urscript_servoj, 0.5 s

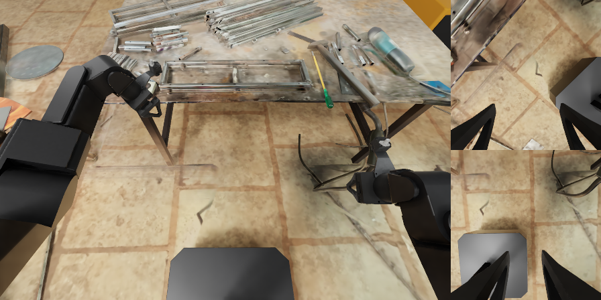R joints 16 27 -2 -120 -25 -11 82, 390 -310 111, 35 1 -94, 1 -100 0, 37. L joints 38 -23 -17 59 32 -44 -76, 653 257 113, 22 -23 -95, -72 -70 1, 75. Torso joints 0. Base. Camera 219 24 592, 50 0 -87, 0 -100 0
servoj([0.2706, 0.4724, -0.0283, -2.0900, -0.4360, -0.1940, 1.4233]) # right
rq_move(160) # right
servoj([0.6625, -0.4078, -0.2928, 1.0343, 0.5624, -0.7734, -1.3322]) # left
rq_move(63) # left
set_torso([0.000])
set_base([0.000, 0.000, 0.0000])

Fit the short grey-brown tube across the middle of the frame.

rq_move(158) # right
rq_move(60) # left
set_base([0.026, -0.004, 0.0000])
